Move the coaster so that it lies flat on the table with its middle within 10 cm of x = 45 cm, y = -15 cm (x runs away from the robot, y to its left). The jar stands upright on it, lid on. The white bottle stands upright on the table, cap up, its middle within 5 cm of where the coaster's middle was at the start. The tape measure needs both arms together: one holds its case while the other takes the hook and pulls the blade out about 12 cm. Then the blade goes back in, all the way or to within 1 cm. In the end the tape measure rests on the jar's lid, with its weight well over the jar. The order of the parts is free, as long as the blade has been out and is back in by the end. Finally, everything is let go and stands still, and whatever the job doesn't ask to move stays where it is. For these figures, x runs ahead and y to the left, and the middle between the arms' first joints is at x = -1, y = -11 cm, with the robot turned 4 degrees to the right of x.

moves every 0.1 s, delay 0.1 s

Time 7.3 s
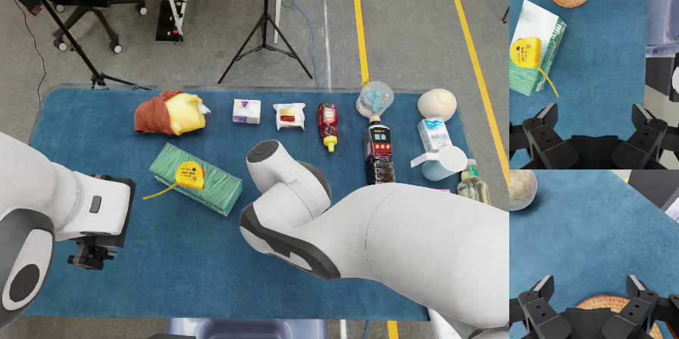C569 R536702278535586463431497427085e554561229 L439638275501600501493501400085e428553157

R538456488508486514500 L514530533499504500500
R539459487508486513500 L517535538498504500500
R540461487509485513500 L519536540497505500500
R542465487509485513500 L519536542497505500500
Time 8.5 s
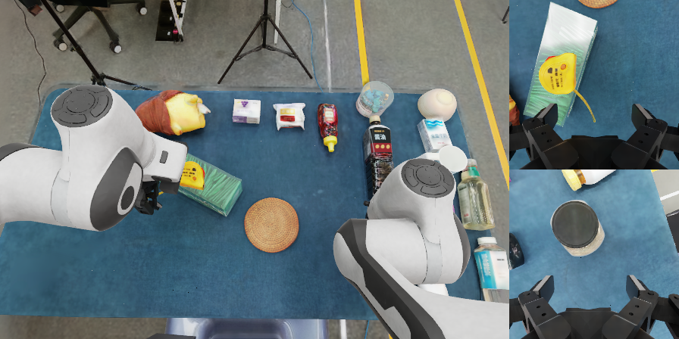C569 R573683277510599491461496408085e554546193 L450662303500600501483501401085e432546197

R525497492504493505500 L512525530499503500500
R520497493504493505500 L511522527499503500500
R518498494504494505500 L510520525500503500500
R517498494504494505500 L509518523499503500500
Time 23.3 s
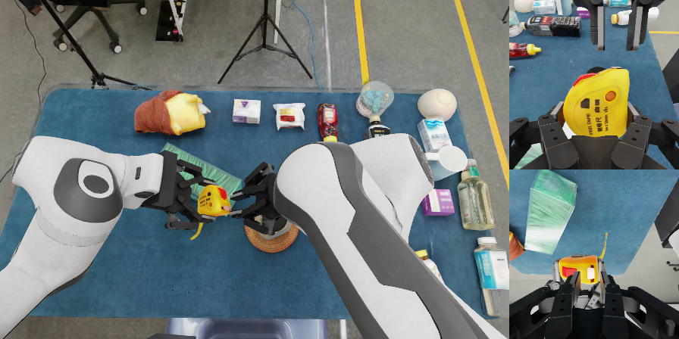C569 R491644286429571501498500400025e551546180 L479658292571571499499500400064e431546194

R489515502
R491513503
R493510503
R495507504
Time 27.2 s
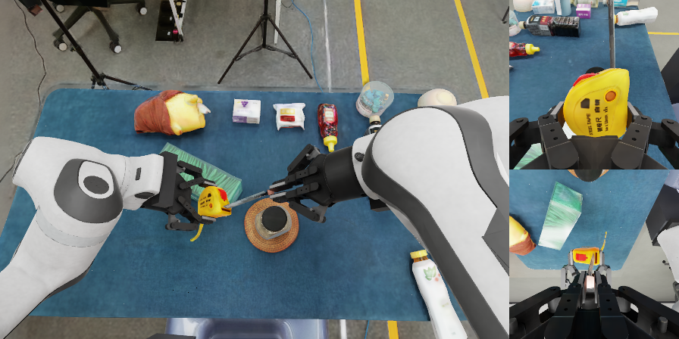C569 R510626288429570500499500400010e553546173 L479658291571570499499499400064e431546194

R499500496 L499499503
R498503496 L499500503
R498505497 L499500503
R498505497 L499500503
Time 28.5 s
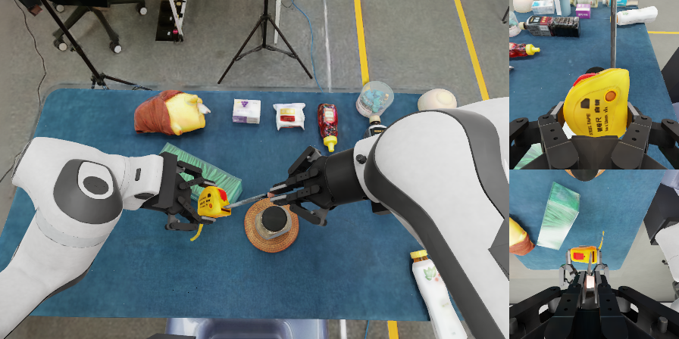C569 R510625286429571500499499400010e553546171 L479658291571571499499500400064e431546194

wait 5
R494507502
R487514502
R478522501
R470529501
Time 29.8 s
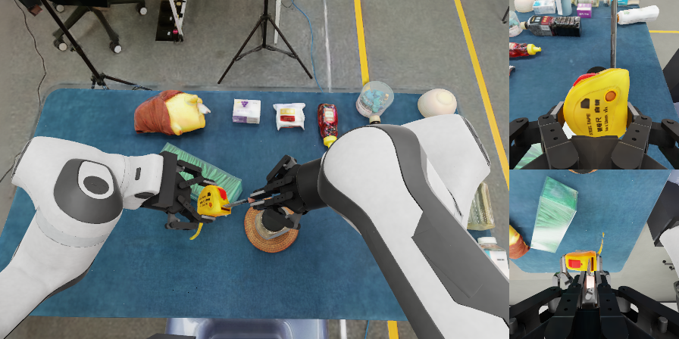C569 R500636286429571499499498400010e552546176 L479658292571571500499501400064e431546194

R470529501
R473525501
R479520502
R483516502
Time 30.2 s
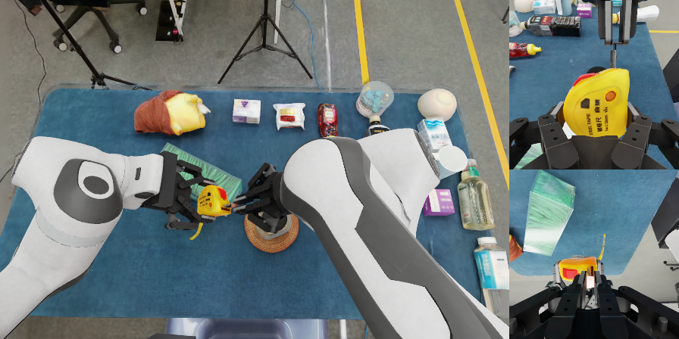C569 R492645286429571499500498400010e551546181 L479658292571571500499501400064e431546194

R489510502502500500520
R493505502502501500520
R495502503503501500520
R495501502503500500511
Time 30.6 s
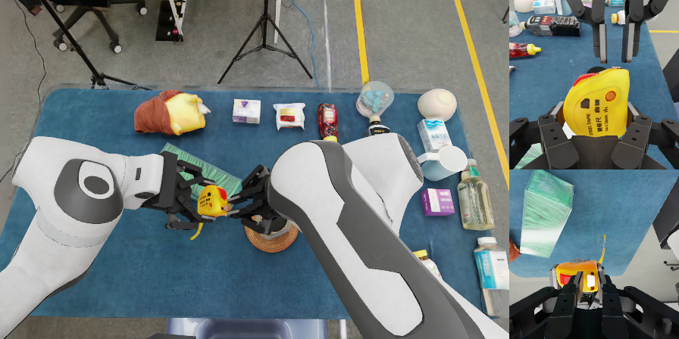C569 R490647286429571499499497400023e551546183 L479658292571571500499501400064e431546194

R495501501
R495501500
R495501500
R496501499
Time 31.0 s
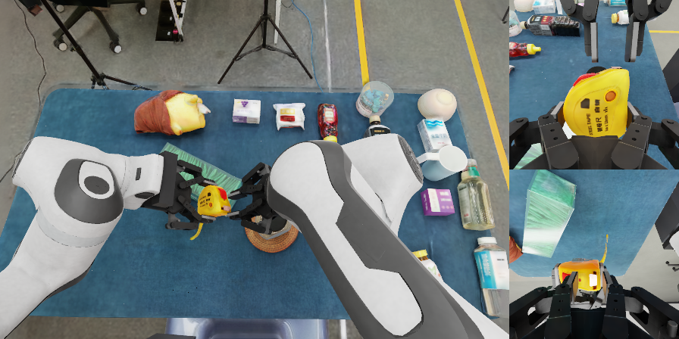C569 R489647287429571500499499400030e551546183 L479658292571571500499500400064e431546194

R498501499
hold
hold
hold
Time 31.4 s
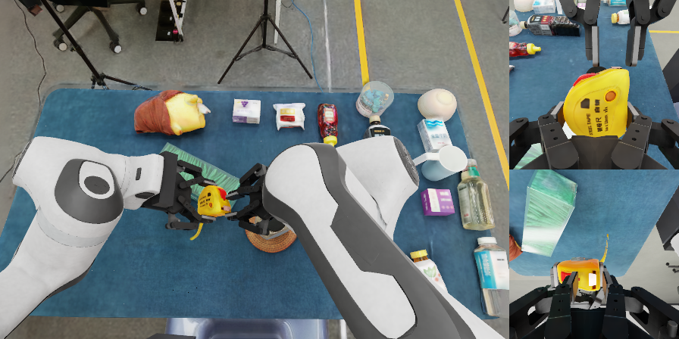C569 R489647287429571500500500400030e551546183 L479658292571571499499500400064e431546194

R512495500498503498500
R522490500496505496500
R536488499494508493540
R546487496492510490540
R551493489489512488540
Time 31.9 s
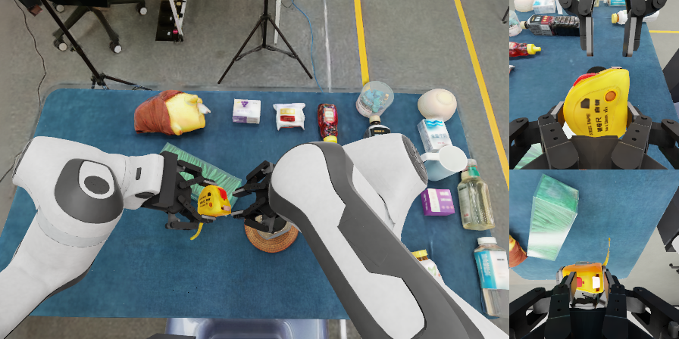C569 R493646288432573502495498400038e551546182 L479658292571571500499500400064e431546194

R552499482487514486540
R552506478486516485535
R551510476485516484526
R551511475485517484518
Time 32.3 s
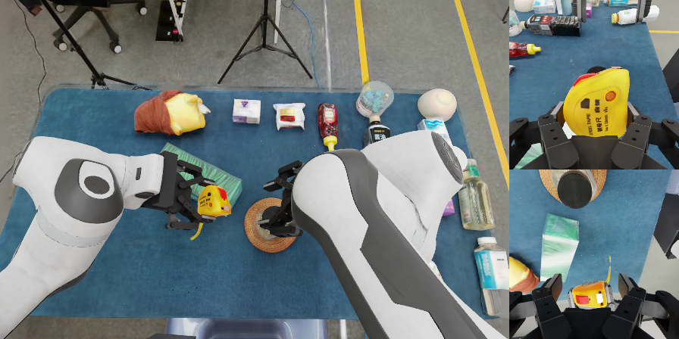C569 R507647286441581503482490402071e551546177 L479658292571571500499500400064e431546194

R551511476485517484510
R552511476486517484500
R552511477486517483500
R551511477486518483500
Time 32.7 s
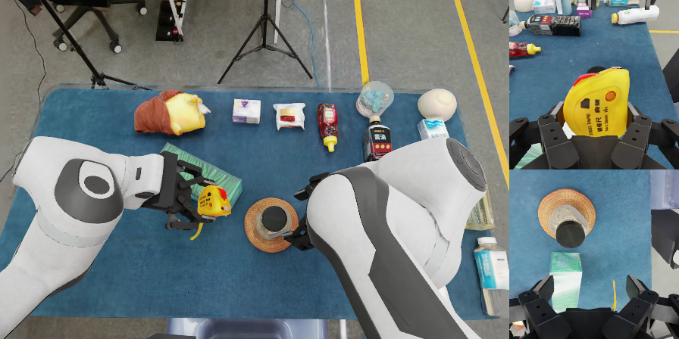C569 R521652282454589500465482408085e550546173 L479658292571571500499500400064e431546194

R551511477485518483500
R551512476485518483500
R552512477485518482500
R552512477485518482500
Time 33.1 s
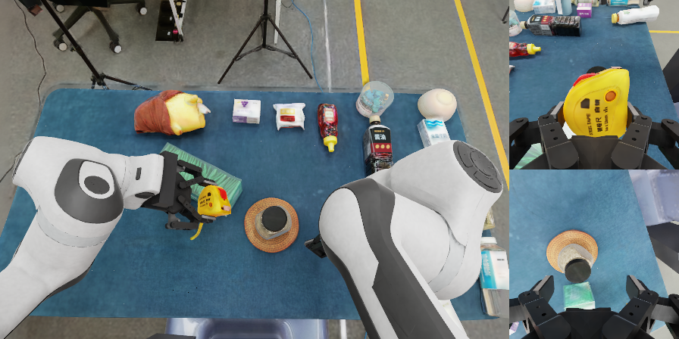C569 R534657277466594495449477417085e548547171 L479658292571571499499500400064e431546194

R552511477486518482500
R551511478486518482500 L505502500499498504490
R552512478485519482500 L510504500498497508490
R552513479485519482500 L519508500498495515490
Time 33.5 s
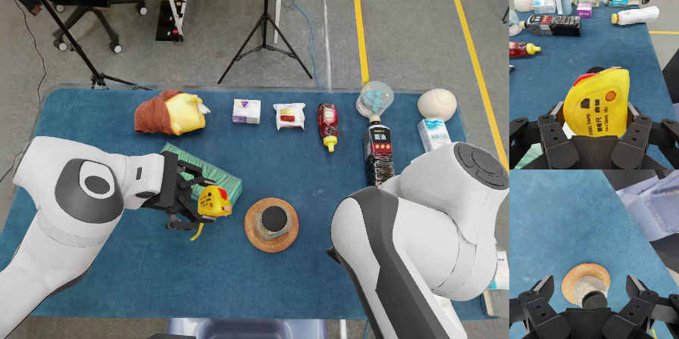C569 R550661271481597487431478431085e547547173 L480658291570571499500498400064e432546194

R552514480485519483500 L526511500498494521490
R551514480485519483500 L531512499499493525490
R551515481484519483500 L533511499499493526490
R551514481484519482500 L532511500499493526490
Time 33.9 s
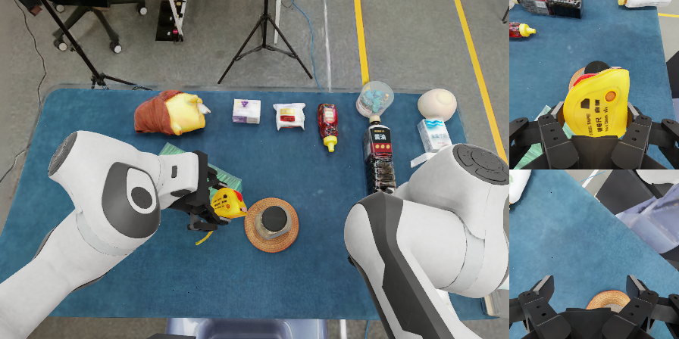C569 R561665266491597479419481444085e546546176 L487661291556583499506495400064e434546194

R551514483484519482500 L530511502500492526490
R551514485484519483500 L529514505500492526490
R551514486484519483500 L529516507500492526490
R551515487484519483500 L529519508500492523490
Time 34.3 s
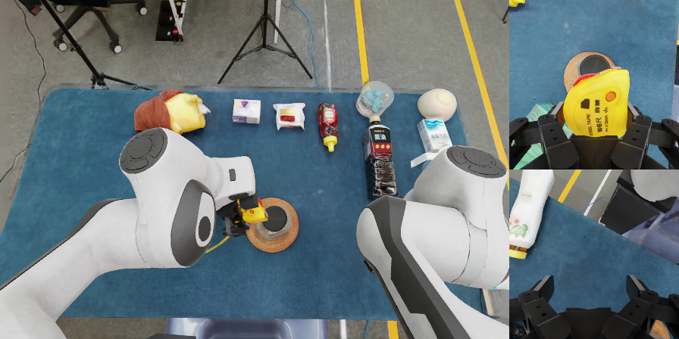C569 R576671260503594466408489462085e550546184 L498665288528596499515494401064e439546196

R550516487484519482500 L528521510501492521490
R549517488487515486500 L528527511501494516490
R548518489490511489500 L529533511500495514490
R549519488493508493500 L527534510500496510490
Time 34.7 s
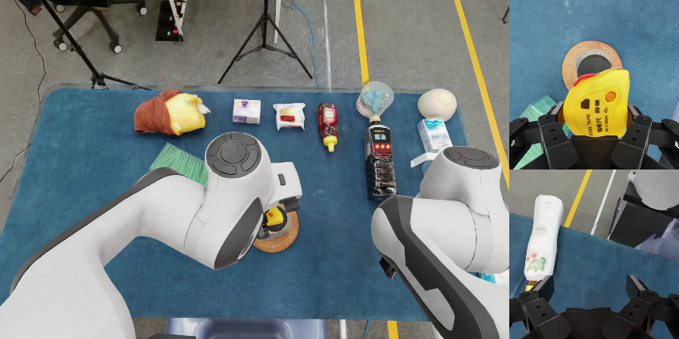C569 R587676256508589456404496474085e555546192 L505671288509600500522498402064e442548204

R551520488495506494500 L525534509500497509490
R552522489497505495500 L519524507500499505490
R550523490498504496500 L514513506
R539517493498503497500 L509504504
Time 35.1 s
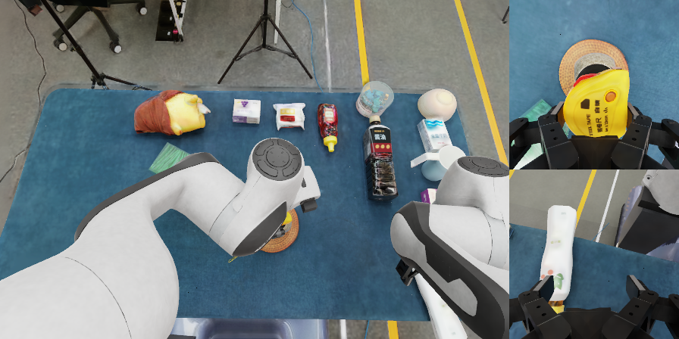C569 R599683252509588453403498477085e561548198 L510680289501600498526498403064e445551216

R534516494498503497500 L506498504
R532514495498502497500 L504496503503501501490
R531512495499501497500 L503497502503501501490
R530511495499502497500 L503498500
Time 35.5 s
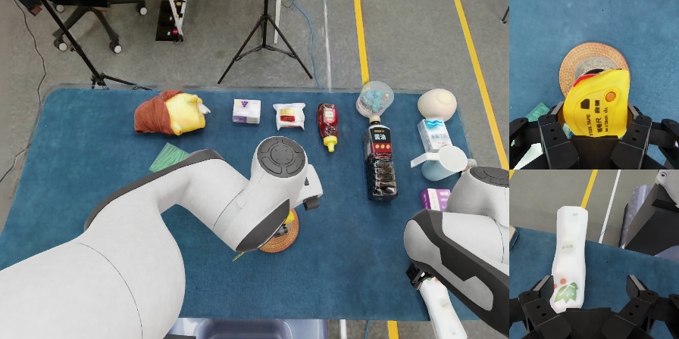C569 R606688250509587452402498478085e566549202 L511681290500600498526498404064e446552218

R524507496498502497500 L503499499
R523506496498501497500 L502499499
R521505497498501497500
R522505497499501497500
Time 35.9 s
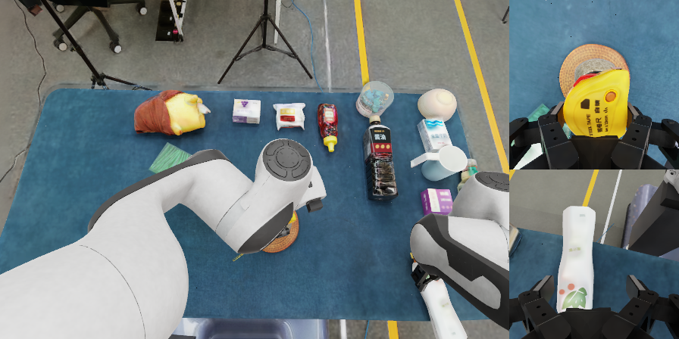C569 R609691249508587452402498479085e569550203 L512681290500600499525499403064e446552218

R522505496499501497500 L499499501
R522505496498501497500 L499499501
R522505496498501497500 L498499501
R520504497498501497500 L498499501
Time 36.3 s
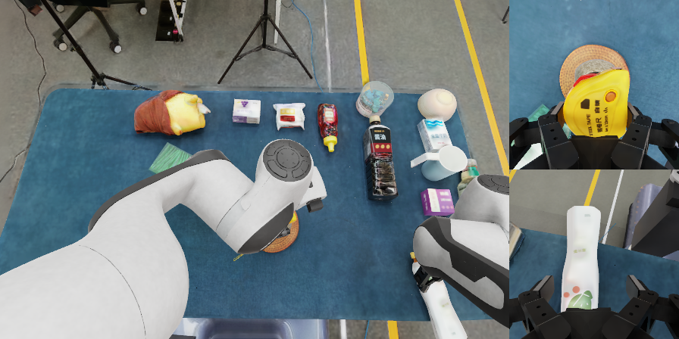C569 R612692248509587452402498478085e570550204 L512680290500600499525499403064e446552218

R518503498499502497500 L498499500
R516501498499502497500 L498500500
R515500498499502497500 L498500500
R515499498498501497500 L498500499
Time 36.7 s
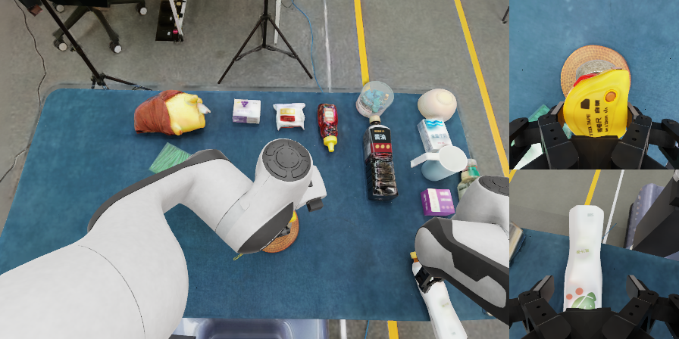C569 R613694248509587452402498479085e571551205 L512680290500600500526500403064e446552218

R515499498498501497500
R512499498499502498500
R508499498499502498500
R503499498
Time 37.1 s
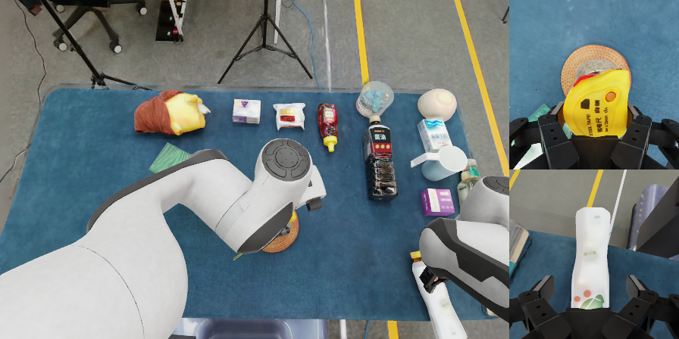C569 R616693248510587452402499479085e572551205 L512680290500600500526500403064e446552218

hold
R498499499
R498498499
R498498500
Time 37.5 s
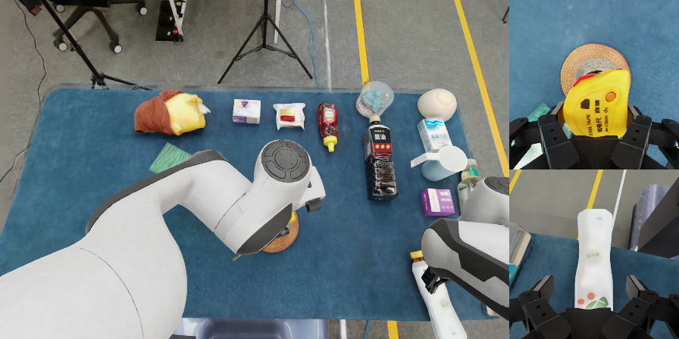C569 R617694247510587452402500480085e573551206 L512680290500600500526500403064e446551217

R498499501
R498499501
R498499501
hold
hold
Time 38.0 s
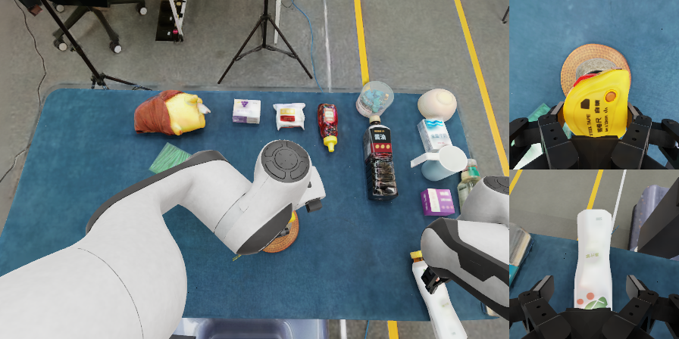C569 R617693248510587451402500480085e573551206 L512680290500600500526500403064e446551217

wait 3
R499506495 L501507500
R498513490500501500500 L501513500
R499521485 L500517500
R500529481 L501520501
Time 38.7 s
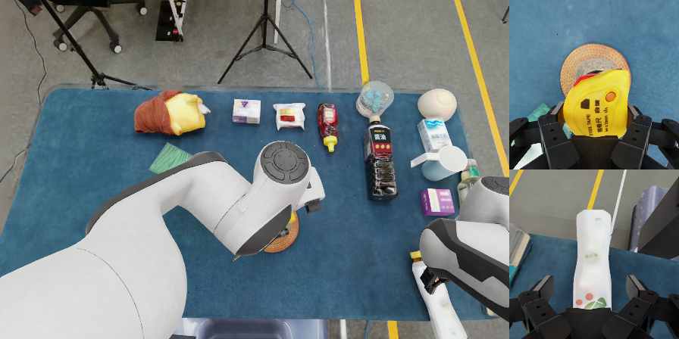C569 R616694247511586450402501480085e573552206 L511681290500600500526500403064e446552217

R502535480 L502520502
R503537481 L503519502
R503535483 L504515502
R503532485 L504512502
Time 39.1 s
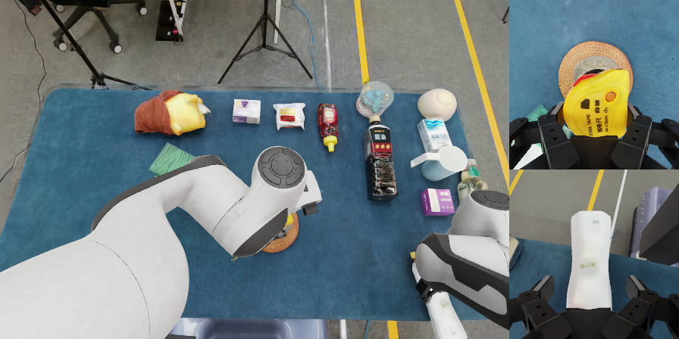C569 R616701241511585449402501480085e576553209 L511685289500600500525500403064e447552219

R502523490 L504509502
R501516494 L504507502
R501510498503501501500 L503506502
R501506499503501501500 L503506502
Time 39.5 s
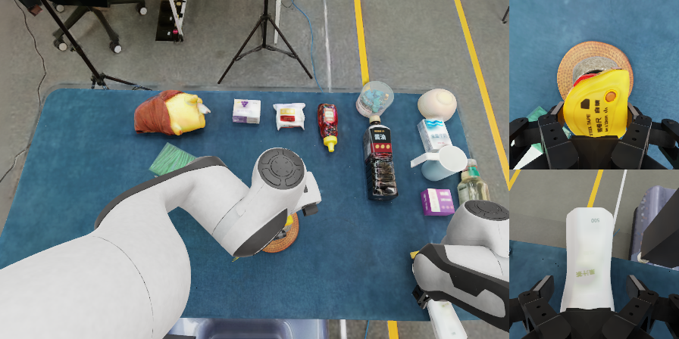C569 R617707239511585449402500480085e579555211 L511686289500600500525500403064e447553220

R501505499503501501460 L503506502499500500521
R501505499503501501460 L503506502499500500521
R501505498502500501460 L503506502499500500521
R500504498501500501460 L503504502499500500514
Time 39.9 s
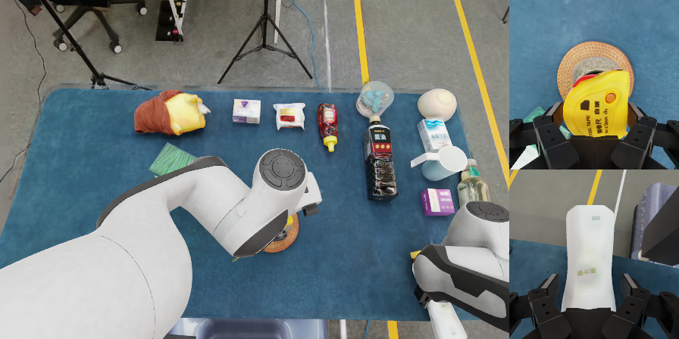C569 R617708239510586450402501481068e580555211 L511686289500600500525500403075e447553221

R499503498500500501460 L502501502499500500505
R499502499500500501460 L501499502
R499502499500500501460 L500497501
R499502499500500501460 L499497499
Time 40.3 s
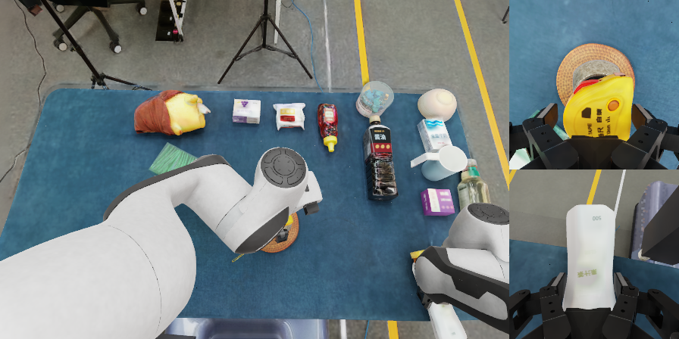C569 R617708239510586451402501481056e580555211 L512688290500600500525499403085e448554223

R499502499 L498497498
R499502499 L498498498
R499502499 L498498498
R499502499 L498498498
R498492499502497503490 L498486498
R498481500505495506490 L498473498
R493474501507493509490 L494459497
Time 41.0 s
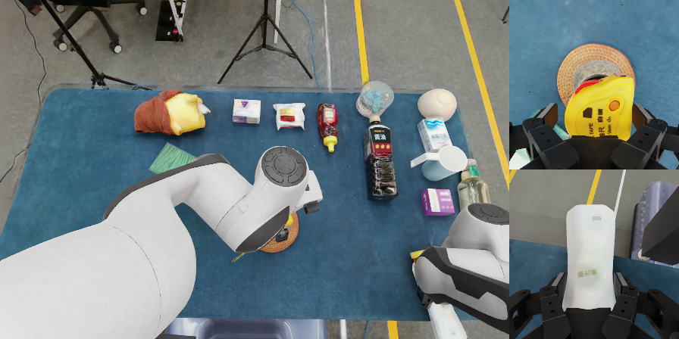C569 R617708239510587451402500480056e580555210 L512687291500600499525499403085e447554222

R489468503509492510490 L491449496
R485462504510491510490 L488445493
R487465504508493507490 L489458493
R484466504508492506490 L481463492
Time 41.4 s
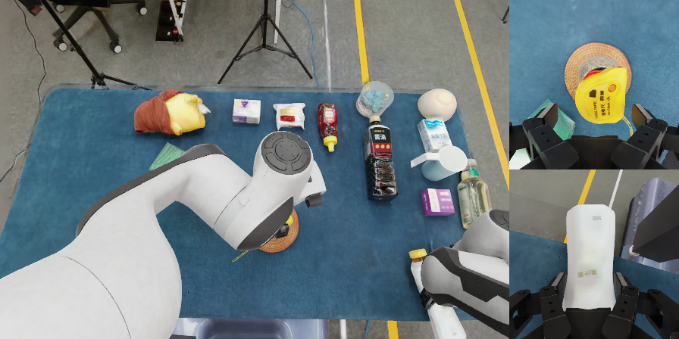C569 R615705239503591458404491475056e577552206 L510674291499600500526500403085e445550214

R481468505508491507490 L474467490
R477469505509491508490 L466467489
R481472505508492506490 L468474490
R480472505509492507490 L466472489
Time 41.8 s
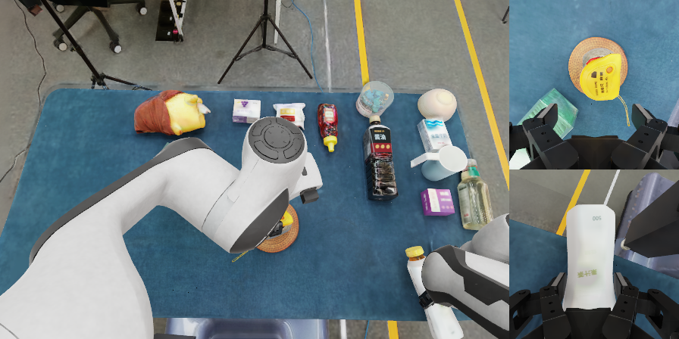C569 R610700240497594465407485468056e571549200 L505664290499600500526500403085e443548205

R477472506510491508490 L464471487
R473471508510490509490 L462469486
R467469510512488511490 L463470487
R461467512514486513490 L466472487
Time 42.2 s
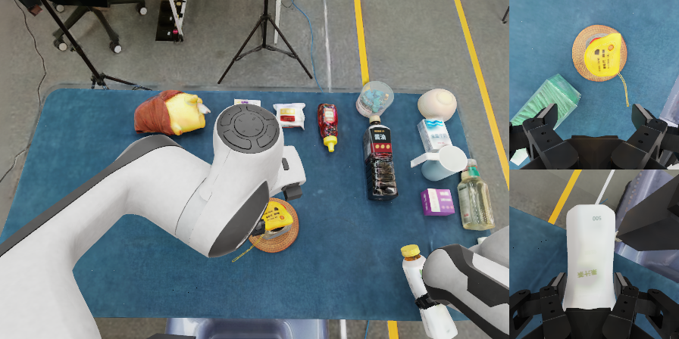C569 R605696242491596472410480460056e565548195 L497655289498600499526500403085e440546196

R457468512516485514490 L476482489
R454469510516484515490 L485491490
R453471509516484516490 L492499492
R452474510516484517490 L495503493
